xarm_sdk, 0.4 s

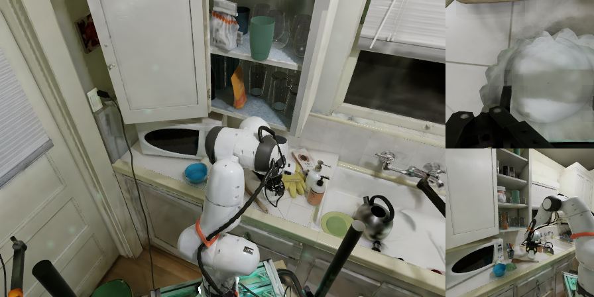R 401 -370 38, 0 -5 -100, 98 22 -1, 72. Camera -440 91 1193, 71 -17 -68, -24 -97 0
arm.set_servo_cartesian([401.3, -370.0, 38.2, -179.3, 2.8, 102.6])
arm.set_gripper_position(688)

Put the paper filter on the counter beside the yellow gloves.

arm.set_servo_cartesian([404.3, -374.6, 35.2, -179.9, 3.9, 102.6])
arm.set_gripper_position(459)
